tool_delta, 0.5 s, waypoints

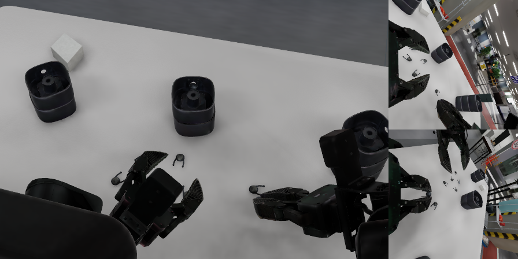R 117 898 466, -61 65 46, 76 31 57, 15. L -24 857 506, 40 42 82, 77 33 -55, 63. Camera 951, 0 83 56, 100 0 0

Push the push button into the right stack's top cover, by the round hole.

R515444520493520601485 L477538422483529549473
